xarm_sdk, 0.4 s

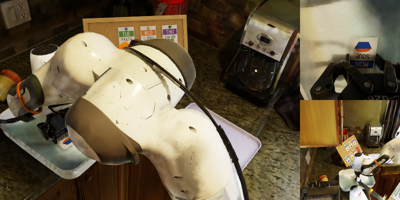R 421 397 25, -2 -2 -100, -70 71 -1, 61. Camera -255 192 837, 73 -8 -68, -4 -100 8
arm.set_servo_cartesian([420.5, 397.3, 24.8, -179.7, -1.7, -135.6])
arm.set_gripper_position(625)

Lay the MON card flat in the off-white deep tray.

arm.set_servo_cartesian([431.6, 403.0, 21.8, -179.9, -0.3, -136.9])
arm.set_gripper_position(213)
